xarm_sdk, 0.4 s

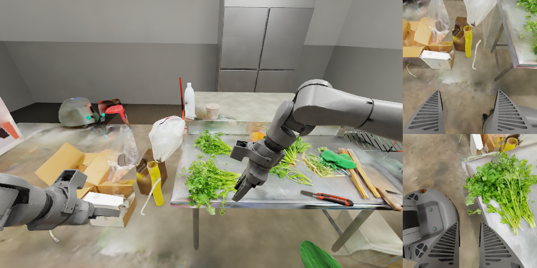R 447 -109 145, 9 29 -95, 95 -31 0, 45. L 376 371 116, 50 1 -87, 1 -100 -1, 119. Base. Camera 42 26 636, 86 0 -51, 0 -100 1
right.set_servo_cartesian([447.4, -109.3, 145.3, -179.8, -17.7, 71.6])
right.set_gripper_position(320)
left.set_servo_cartesian([376.5, 370.5, 116.2, -179.6, -29.7, 0.3])
left.set_gripper_position(844)
base.move(0.0, 0.0, 0.0)

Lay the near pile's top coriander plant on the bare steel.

right.set_servo_cartesian([447.3, -109.3, 145.3, -179.7, -17.7, 71.6])
right.set_gripper_position(313)
left.set_servo_cartesian([376.4, 370.4, 116.1, -179.5, -29.7, 0.3])
base.move(20.3, 0.0, 0.0)
